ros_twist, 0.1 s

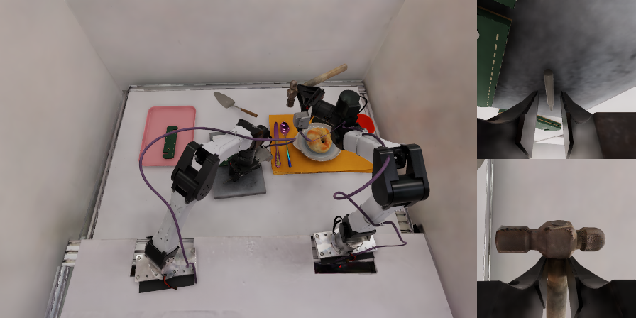R 473 -206 275, 69 73 -6, 9 0 100, 20. L 290 42 34, -4 11 -99, -90 -44 -1, 27. Camera -148 63 954, 49 -4 -87, -11 -99 -2

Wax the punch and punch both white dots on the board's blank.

right_twist: {linear: {x: 0.000, y: 0.000, z: 0.000}, angular: {x: 0.00, y: 0.00, z: 0.00}}
right_gripper: {position: 0.000}
left_twist: {linear: {x: 0.000, y: -0.002, z: 0.007}, angular: {x: -0.02, y: 0.06, z: 0.03}}
left_gripper: {position: 0.000}
